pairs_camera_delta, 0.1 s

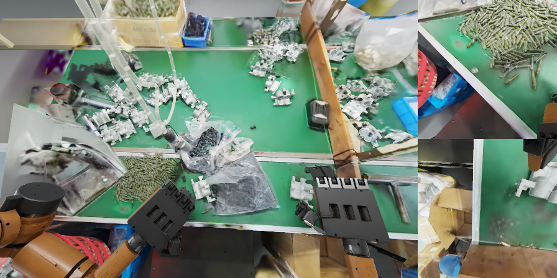R 360 194 543, 11 33 94, -65 74 -19, 101, tips -94 -61 159, -140 -167 149, -117 -189 146, -38 -91 42, -19 -109 35. L -113 246 575, -15 25 96, 16 -95 28, 31, tips -96 80 143, -90 108 146, -67 125 146, -37 91 43, -18 109 35. Camera 658, -3 -34 -94

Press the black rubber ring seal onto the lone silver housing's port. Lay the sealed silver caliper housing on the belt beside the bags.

R: position x=-2 y=+1 z=+1 rotation rx=-0.6 ry=+0.2 rz=-0.7 grip=-1 thumb thumb_x=+0 thumb_y=+0 thumb_z=+0 index index_x=+0 index_y=+0 index_z=+0 middle middle_x=+0 middle_y=+1 middle_z=+0 little little_x=+0 little_y=+0 little_z=-1 | L: position x=+5 y=+6 z=+1 rotation rx=+0.4 ry=-0.1 rz=+1.4 grip=-1 thumb thumb_x=+0 thumb_y=+0 thumb_z=+0 index index_x=+0 index_y=+0 index_z=+0 middle middle_x=+0 middle_y=+0 middle_z=+0 ring ring_x=+0 ring_y=+0 ring_z=-1 little little_x=+0 little_y=+0 little_z=-1
